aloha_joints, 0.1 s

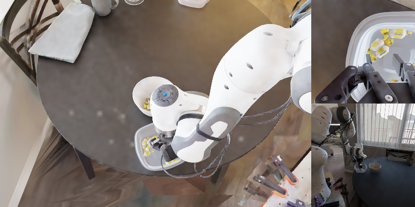R joints 29 35 -4 -127 -6 158 51, 474 206 41, -3 -9 -100, 33 94 -10, 40. Camera 163 580 1082, 38 -37 -85, -69 -72 0
[0.498, 0.608, -0.064, -2.208, -0.103, 2.765, 0.891, 0.46]

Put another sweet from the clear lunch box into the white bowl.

[0.488, 0.651, -0.056, -2.179, -0.088, 2.776, 0.894, 0.46]
